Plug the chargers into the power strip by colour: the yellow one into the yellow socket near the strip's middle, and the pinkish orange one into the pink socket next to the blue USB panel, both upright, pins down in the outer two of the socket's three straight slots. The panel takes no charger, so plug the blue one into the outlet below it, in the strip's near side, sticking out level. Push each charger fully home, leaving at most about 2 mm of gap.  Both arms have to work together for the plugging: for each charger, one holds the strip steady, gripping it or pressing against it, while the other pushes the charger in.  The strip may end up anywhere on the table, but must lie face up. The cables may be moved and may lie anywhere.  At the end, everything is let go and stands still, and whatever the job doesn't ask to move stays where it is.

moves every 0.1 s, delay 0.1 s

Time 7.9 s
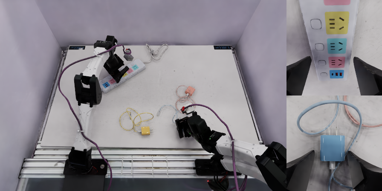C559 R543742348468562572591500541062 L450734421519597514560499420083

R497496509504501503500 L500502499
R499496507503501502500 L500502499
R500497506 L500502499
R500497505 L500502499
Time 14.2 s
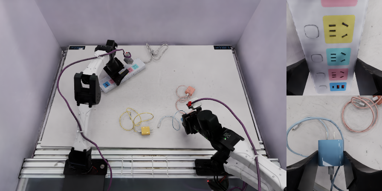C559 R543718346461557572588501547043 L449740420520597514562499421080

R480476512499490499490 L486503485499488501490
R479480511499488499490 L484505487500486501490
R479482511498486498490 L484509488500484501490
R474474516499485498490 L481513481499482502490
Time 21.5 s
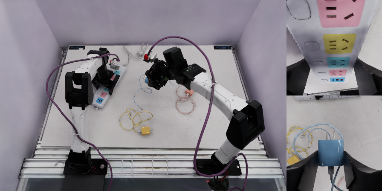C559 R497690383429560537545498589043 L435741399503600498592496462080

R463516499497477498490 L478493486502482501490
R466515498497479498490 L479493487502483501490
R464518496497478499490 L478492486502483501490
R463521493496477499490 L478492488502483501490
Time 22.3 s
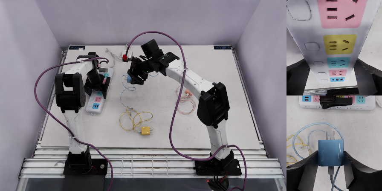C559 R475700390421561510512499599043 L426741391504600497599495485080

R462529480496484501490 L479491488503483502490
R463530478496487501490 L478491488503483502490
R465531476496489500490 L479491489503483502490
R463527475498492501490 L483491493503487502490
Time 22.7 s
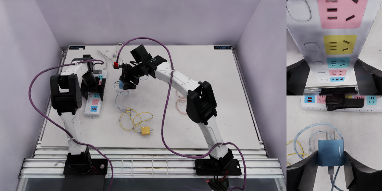C559 R465710386422562499500502600043 L422741387505600497600495498080

R461524476499494502490 L488490497503491502490
R462523476500496503490 L492490500503494502490
R464527477 L494490501503496503490
R468533478 L494490501503496503490
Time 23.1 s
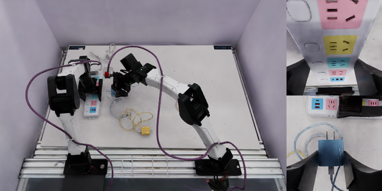C559 R453715379420560495493500600043 L420741386505600497600495503080

R473538479 L494490501503496502490
R482534484497502498490 L494490501503497502490
R487532488498503499490 L494491501503498502490
R492529492498503499490 L495491503503499502490
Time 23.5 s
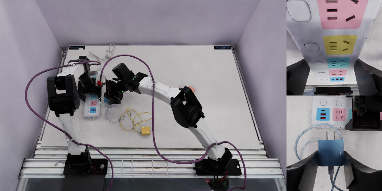C559 R445723374420559494493501600043 L420740385504600498600496506080

R494528493498502499490 L498494503503500502490
R494526492 L499498502
R495525491
R497523490
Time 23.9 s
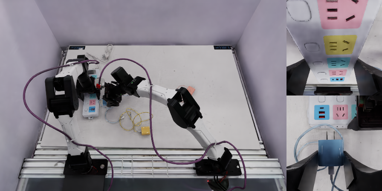C559 R443728374419559495494500600043 L419739385503600499600497507080

R498522490498501498490
R499522490498501498490
R499522490498501498490
R499522490498501498490
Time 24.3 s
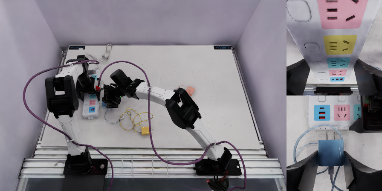C559 R442730373419558495494500600043 L419739385503600499600497507080

R500520491498501497490
R501517492497501497490
R502515493497500497490
R502513493497500497490
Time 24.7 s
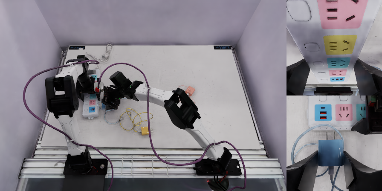C559 R441733373419558496495500600043 L419739385503600500600497507080

R502511493498500498490
R502510493
R502508494
R502508494
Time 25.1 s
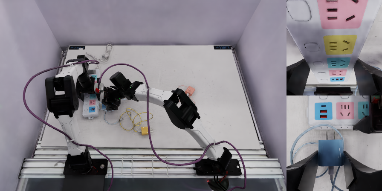C559 R441734372420559495495501600043 L419739385503600500600498507080

R501504496
R501503499
hold
hold
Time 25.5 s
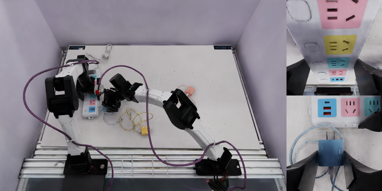C559 R442736371420560494494502600043 L419739385503600500600498507080

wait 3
R498503500
R496506499501501501490
R495509498
R495512497501501501490
R494512496501500501490
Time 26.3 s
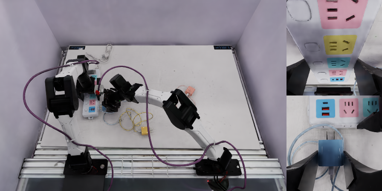C559 R441737371420559496495501600043 L419739385503600500600498507080

R493511496502500502490
R493510497
R494507498
R495505499
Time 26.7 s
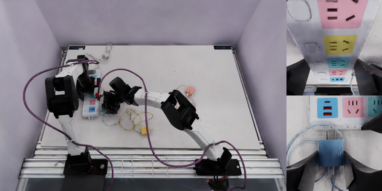C559 R440740370419558496495500600043 L419739385503600500600498507080

R497503500
R498502500
R499502500
R499502499
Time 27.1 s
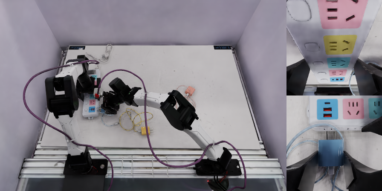C559 R439740370419558497495499600043 L419739385503600500600498507080

R499502499
R499502499
hold
hold
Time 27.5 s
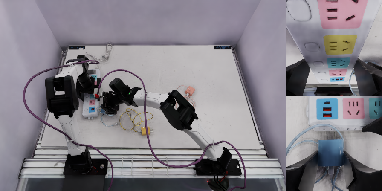C559 R439741370419558497496499600043 L419739385503600500600498507080

hold
hold
hold
hold
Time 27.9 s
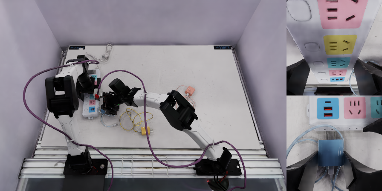C559 R439741369419558497495500600043 L419739385502600500600498507080

hold
hold
hold
hold
R500498501
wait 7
R499497501
R498495501
R498495501
R499496501
hold
R502501498
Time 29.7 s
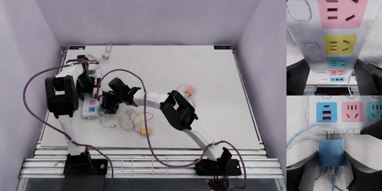C559 R438739370418557497495499600043 L419739385502600500600498507080

R502501499
hold
hold
hold
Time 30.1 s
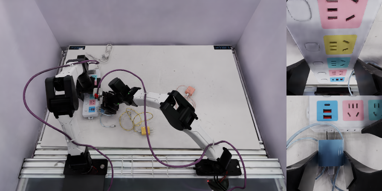C559 R439740370419558497495499600043 L419739385502600500600498507080

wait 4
R498499498501499501490
R497499496
R497499495
R496499494
R496499493
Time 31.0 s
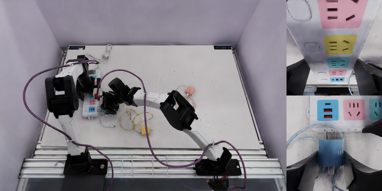C559 R438740369419558496495500600043 L419739385502600500600498507080

R495499494
R495499494
R496499494
R495499493
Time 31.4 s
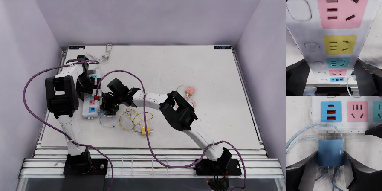C559 R438740368419558496495499600043 L419739385502600500600498506080

R495499492
R494498495
R494498498
R493498501
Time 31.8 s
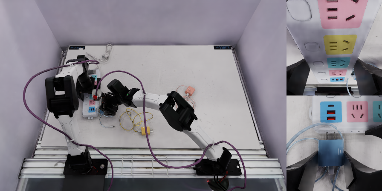C559 R438740368419559497495499600043 L419739385502600500600498506080

R494498501
R494499500
R495499499
R496499499
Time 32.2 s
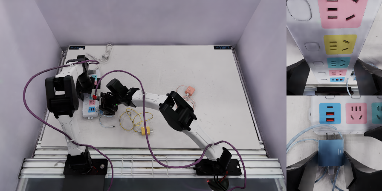C559 R437740368419559497495499600043 L419739385502600500600498506080

R496499499
R496499499
R496499499
R496499499
R496499499
R497499499
R497499499
R498499499
hold
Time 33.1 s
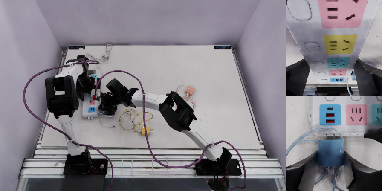C559 R436740368419558497495499600043 L419739385502600500600498506080

hold
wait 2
R500499500500499500514
R500499500500499500512
R500499500500499500511
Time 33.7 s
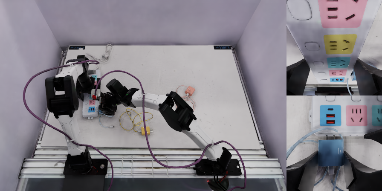C559 R436739368418557496494499600053 L419739385502600500600498506080

R501502500
R504506500
R505507500
R505507500
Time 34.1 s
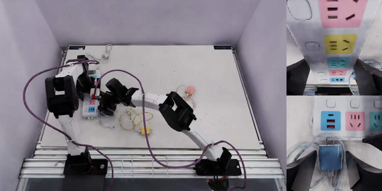C559 R435738368417556496494498600054 L419739385502600500600498506080

R505506500
R505506500
R504506500
R504505500
R503504501
R502503501
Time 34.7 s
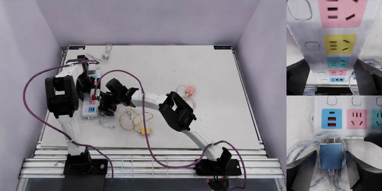C559 R435739368418557495493499600054 L419739385502600500600498506080

R501502501
R501502501
R501502502
R501502502
R501501501
hold
